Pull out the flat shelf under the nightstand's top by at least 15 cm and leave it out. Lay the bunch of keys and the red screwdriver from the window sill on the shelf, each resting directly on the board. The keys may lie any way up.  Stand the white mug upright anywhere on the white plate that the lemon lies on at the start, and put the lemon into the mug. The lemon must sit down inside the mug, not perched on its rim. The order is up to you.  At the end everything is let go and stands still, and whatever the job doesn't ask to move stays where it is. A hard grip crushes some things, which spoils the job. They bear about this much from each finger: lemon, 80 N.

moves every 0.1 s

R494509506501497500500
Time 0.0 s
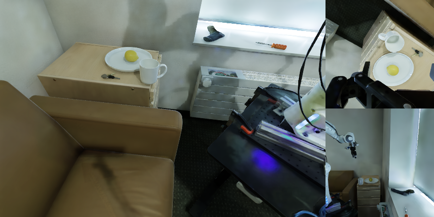C546 R521504394485599508411490455089e634430329

R489518512501494500500
R477536525502487500500
R468551536503481500500
R462563545504477500500
R458569550505476499500
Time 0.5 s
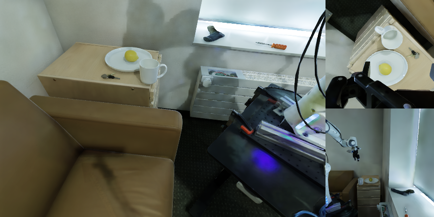C546 R512519402482598508421491440089e625431337

R455570552505475499500
R452567553505474499500
R450565554505474500500
R449565555505474500500
R449565556505474500500
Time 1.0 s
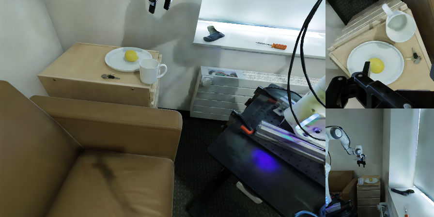C546 R498545419480598507443495418089e606438357

R448566556505473500500
R448566556505473500500
R447567556505474501500
R446567556505474501500
R446567556505474501500
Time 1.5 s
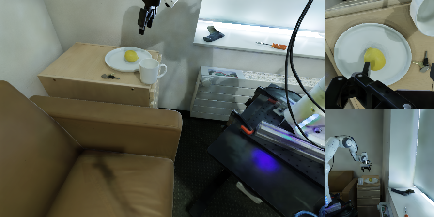C546 R483570436479598506472500404089e589456376

R449560551505477502500
R452554547504479502500
R460542539504483502500
R467531532503486501500
R477517522502491500500
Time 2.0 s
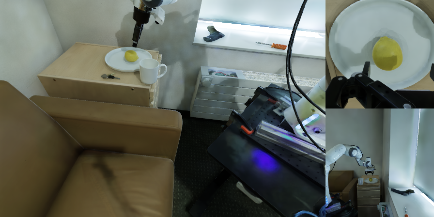C546 R471589449476597505494504400089e579478387

R485506514501495500500
R490499509500497500500
R494497506
R496497504
R497498503
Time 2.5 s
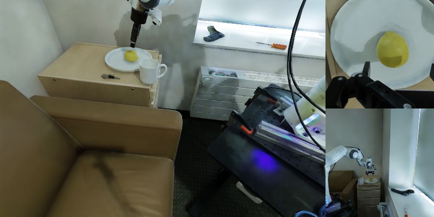C546 R468590451475597505497504400089e578483388

R498499503
R499500502
hold
hold
hold
